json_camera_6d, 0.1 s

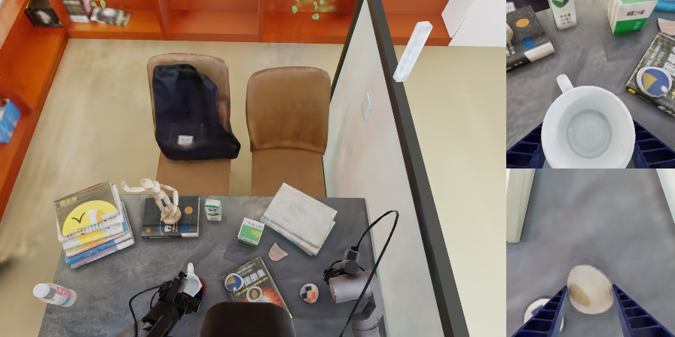R 300 392 1180, 11 20 97, 93 33 -17, 56. L -210 391 1149, 32 -30 90, 90 39 -19, 77. Camera 1278, 1 -47 -88
{"right": {"position": [0.300, 0.392, 1.180], "rotation": [0.356, -0.923, 0.147, 0.929, 0.332, -0.167], "gripper": 0.056}, "left": {"position": [-0.210, 0.391, 1.149], "rotation": [0.295, -0.870, -0.394, 0.901, 0.390, -0.187], "gripper": 0.077}}

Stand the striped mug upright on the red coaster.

{"right": {"position": [0.300, 0.392, 1.180], "rotation": [0.355, -0.923, 0.147, 0.929, 0.331, -0.167], "gripper": 0.044}, "left": {"position": [-0.208, 0.392, 1.148], "rotation": [0.288, -0.874, -0.391, 0.902, 0.385, -0.194], "gripper": 0.066}}
